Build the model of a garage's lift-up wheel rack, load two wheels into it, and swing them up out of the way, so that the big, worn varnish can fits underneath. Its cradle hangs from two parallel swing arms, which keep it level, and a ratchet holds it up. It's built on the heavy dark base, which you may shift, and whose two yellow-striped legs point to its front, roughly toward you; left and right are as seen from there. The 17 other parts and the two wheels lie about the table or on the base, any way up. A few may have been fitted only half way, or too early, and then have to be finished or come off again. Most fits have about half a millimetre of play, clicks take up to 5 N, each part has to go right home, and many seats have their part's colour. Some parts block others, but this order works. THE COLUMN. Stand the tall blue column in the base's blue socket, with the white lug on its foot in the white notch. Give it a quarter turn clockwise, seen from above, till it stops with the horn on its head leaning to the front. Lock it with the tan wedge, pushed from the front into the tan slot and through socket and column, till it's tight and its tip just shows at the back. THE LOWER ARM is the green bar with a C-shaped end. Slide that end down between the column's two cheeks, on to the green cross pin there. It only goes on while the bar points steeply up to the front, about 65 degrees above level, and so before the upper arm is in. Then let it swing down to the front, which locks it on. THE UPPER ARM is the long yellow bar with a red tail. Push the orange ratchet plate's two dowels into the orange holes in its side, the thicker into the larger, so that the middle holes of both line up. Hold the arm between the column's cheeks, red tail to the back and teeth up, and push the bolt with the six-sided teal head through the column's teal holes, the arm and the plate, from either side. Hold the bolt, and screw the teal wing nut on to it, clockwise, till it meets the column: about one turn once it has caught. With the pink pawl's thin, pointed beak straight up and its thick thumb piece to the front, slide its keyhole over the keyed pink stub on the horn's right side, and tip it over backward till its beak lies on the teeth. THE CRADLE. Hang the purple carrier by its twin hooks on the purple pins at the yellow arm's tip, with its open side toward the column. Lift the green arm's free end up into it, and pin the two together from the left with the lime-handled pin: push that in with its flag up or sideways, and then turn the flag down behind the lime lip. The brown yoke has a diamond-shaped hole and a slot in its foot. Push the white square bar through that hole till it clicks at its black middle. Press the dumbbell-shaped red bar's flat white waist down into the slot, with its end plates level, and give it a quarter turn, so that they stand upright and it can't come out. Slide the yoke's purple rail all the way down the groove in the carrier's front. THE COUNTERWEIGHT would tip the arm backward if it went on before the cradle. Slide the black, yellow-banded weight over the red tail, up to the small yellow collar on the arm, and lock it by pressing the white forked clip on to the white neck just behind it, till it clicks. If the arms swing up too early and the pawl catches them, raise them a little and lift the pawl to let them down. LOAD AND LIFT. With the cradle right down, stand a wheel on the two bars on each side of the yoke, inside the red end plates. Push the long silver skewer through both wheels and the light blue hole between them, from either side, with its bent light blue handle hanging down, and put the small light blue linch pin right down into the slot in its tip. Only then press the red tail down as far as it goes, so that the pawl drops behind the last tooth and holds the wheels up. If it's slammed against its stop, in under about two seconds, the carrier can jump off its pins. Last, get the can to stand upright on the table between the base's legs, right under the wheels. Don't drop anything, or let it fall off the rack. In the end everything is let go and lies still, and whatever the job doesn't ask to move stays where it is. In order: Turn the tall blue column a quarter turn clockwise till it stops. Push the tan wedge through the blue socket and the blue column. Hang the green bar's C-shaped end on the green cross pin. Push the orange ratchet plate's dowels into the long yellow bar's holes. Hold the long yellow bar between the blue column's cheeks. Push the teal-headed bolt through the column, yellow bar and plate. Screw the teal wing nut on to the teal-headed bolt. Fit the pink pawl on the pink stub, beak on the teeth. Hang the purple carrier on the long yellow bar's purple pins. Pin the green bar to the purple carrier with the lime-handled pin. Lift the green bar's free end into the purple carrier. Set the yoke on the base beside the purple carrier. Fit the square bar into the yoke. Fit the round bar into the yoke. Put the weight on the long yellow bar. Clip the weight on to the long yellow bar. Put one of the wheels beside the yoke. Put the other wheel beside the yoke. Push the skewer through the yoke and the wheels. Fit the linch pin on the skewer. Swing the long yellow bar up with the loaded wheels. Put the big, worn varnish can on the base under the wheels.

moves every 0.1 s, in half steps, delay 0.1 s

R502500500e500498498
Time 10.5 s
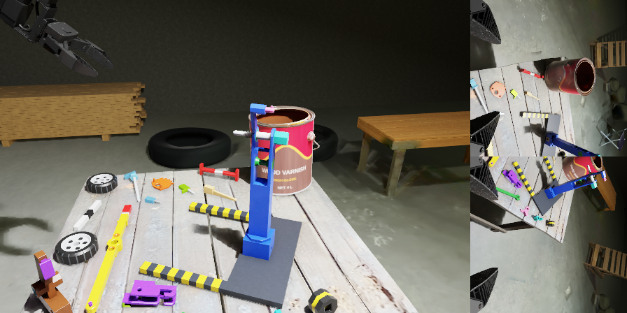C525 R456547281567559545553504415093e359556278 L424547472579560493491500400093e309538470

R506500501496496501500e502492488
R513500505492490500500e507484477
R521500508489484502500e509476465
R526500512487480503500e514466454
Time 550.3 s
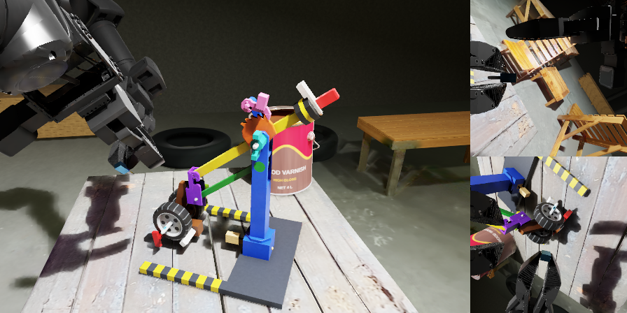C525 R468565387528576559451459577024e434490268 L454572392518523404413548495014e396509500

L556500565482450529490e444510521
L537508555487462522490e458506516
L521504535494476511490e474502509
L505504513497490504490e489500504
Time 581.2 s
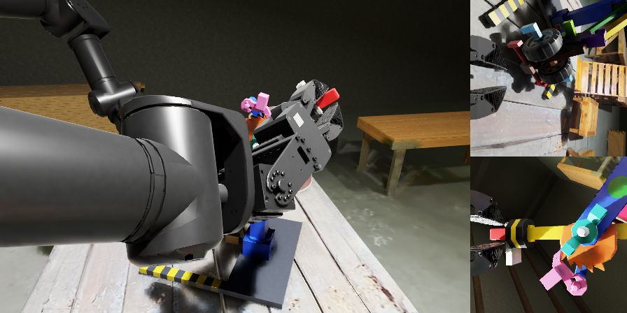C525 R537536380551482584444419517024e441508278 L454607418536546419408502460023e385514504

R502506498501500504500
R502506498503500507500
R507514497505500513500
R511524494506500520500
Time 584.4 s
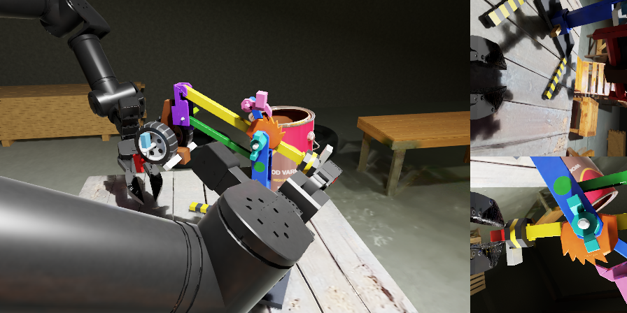C525 R540570379555512583548414480021e444521288 L454607418536546419408502460023e385514504

R483526505503498515500
R482524506503498515500
R482522506503500513500
R483522505504498511500
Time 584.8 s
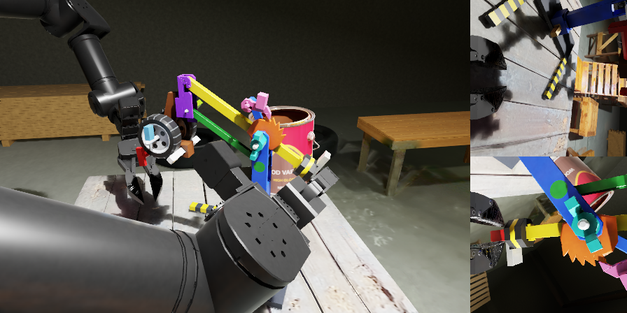C525 R539572380554514583555420478021e443522288 L454607418536546419408502460023e385514504

R481520504504498511500
R485520505502498511500
R487516505500498508500
R487514503501498506500
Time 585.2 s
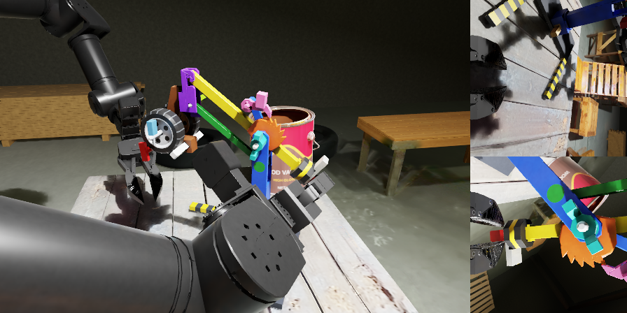C525 R537574380553515583560424476021e443523287 L454607418536546419408502460023e385514504

R487514503502498509500
R485516503502498509500
R487516503501498506500
R487514503501498506500
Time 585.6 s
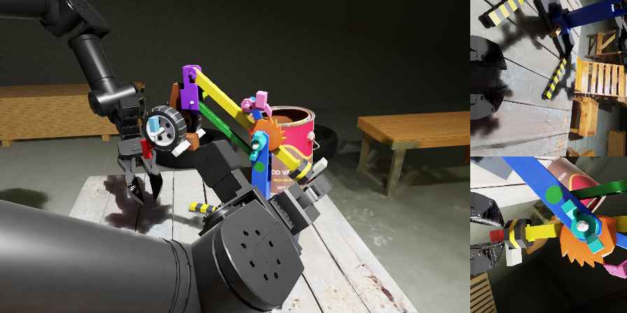C525 R536575380552516584563427475021e443523287 L454607418536546419408502460023e385514504

R487514503501500506500
R487514503501500506500
R487512503
R487512503501498504500
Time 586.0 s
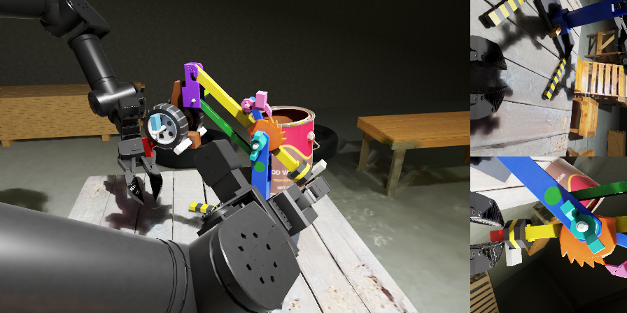C525 R536576381552517584565429474021e443523287 L454607418536546419408502460023e385514504

R487514503501498506500
R487514503501498506500
R489512504
R487512503501498506500
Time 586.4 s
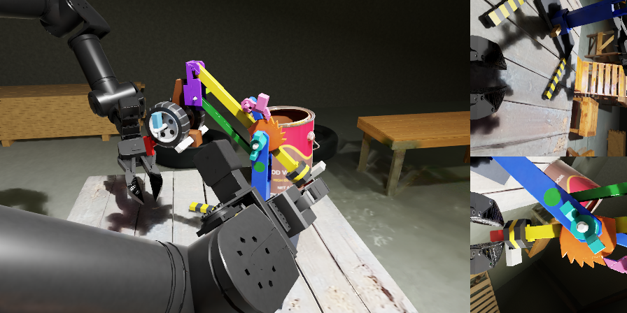C525 R535577381552518584567430474021e442524287 L454607418536546419408502460023e385514504

R487514503501498506500
R487512503501498506500
R487512503501498506500
R489510504
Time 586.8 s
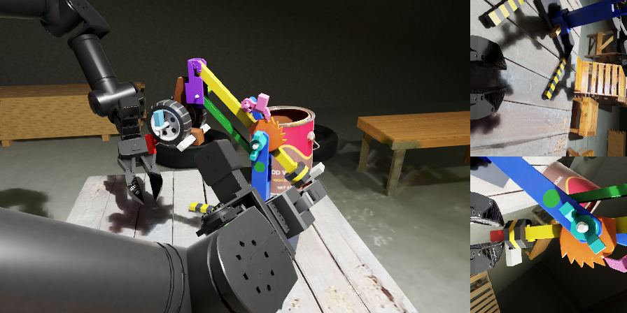C525 R534577381551518584569433473021e442524287 L454607418536546419408502460023e385514504

R489510502
R491508502
R491508502
R491508502
R491508502
R491506502
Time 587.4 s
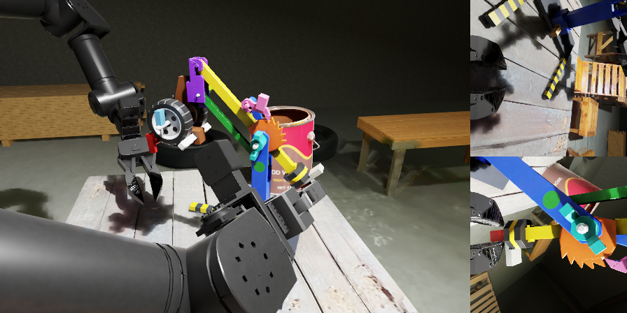C525 R534578381550519584570434473021e442524287 L454607418536546419408502460023e385514504

R496504501
R498504502
hold
R507494497498500491500
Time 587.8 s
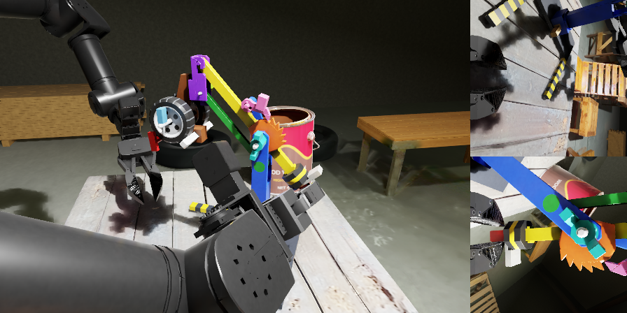C525 R533579381550519585570434474021e442524287 L454607418536546419408502460023e385514504

R515484495494500480500
R522478492493500476500
R524474493493500476500
R517482495495502487500
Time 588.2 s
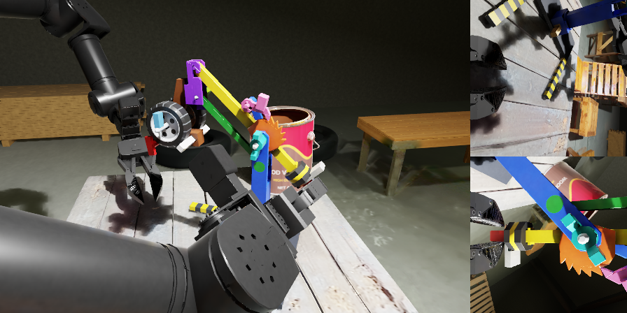C525 R535576381551516584562425477021e443524287 L454607418536546419408502460023e385514504

R509492498
R504492499
R505494497
R504494499
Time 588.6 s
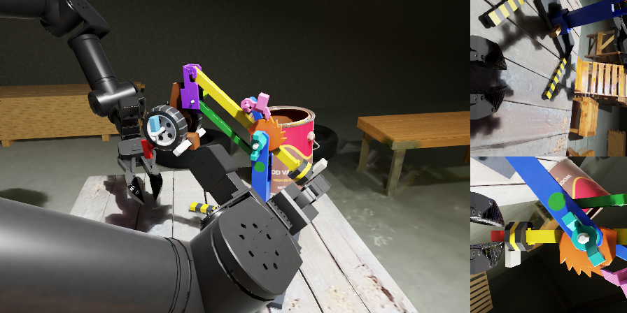C525 R536576380552516584559422478021e443523287 L454607418536546419408502460023e385514504

R504494499
R504494499
R502496498
hold
R502500498500500500513
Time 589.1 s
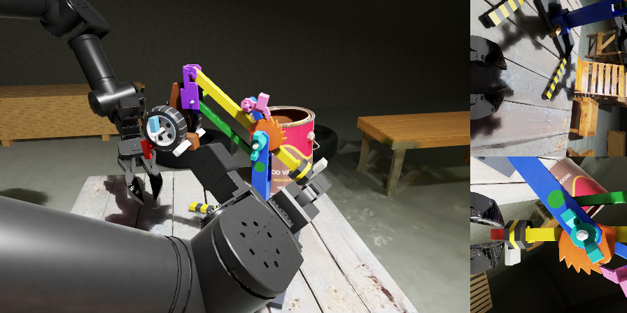C525 R536575380553516584559422478021e443523287 L454607418536546419408502460023e385514504

R502500500500500500513
R500500500500500500510
hold
hold
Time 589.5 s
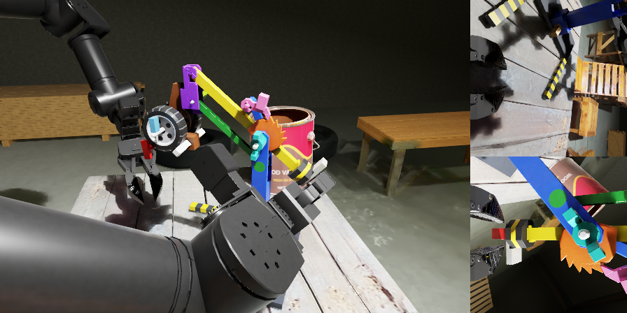C525 R537575380553516584559422478033e443523287 L454607418536546419408502460023e385514504

hold
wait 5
R491498484e495496487
R470492449e478484450
R453486421e461472424
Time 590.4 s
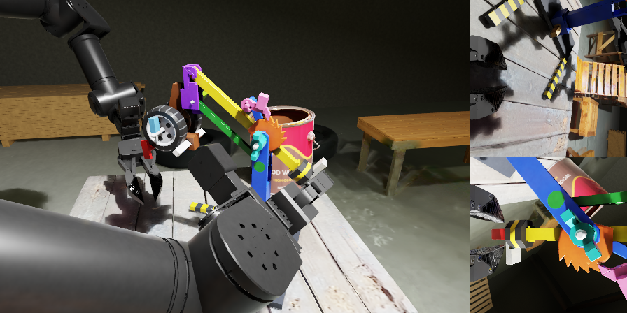C525 R535574378552516584559422478033e442522285 L454607418536546419408502460023e385514504

R458488430e463474435
R476492470e482488470
R490496498
R497498504
